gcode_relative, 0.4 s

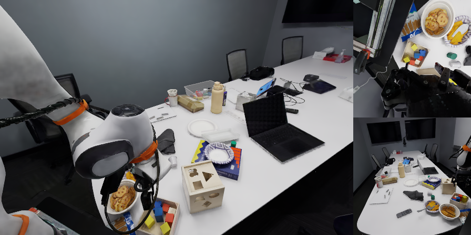R 255 -160 183, 0 1 -100, 89 46 1, 87. Camera 33 -380 683, 76 35 -55, 38 -92 -7

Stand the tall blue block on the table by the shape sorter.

G91 G1 X-2.5 Y-2.0 Z-18.8 A-0.3 B0.1 C-0.7 S87.1
